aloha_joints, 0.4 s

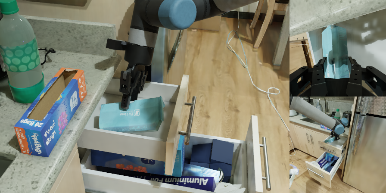R joints -213 -49 82 -106 -66 -37, 664 -150 -39, 0 48 -88, 1 -88 -48, 42. Camera 327 478 511, 34 -73 -60, -91 -42 0
[-3.715, -0.857, 1.432, -1.857, -1.156, -0.647, 0.49]

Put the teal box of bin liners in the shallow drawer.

[-3.840, -0.800, 1.576, -1.961, -0.812, -0.872, 0.03]
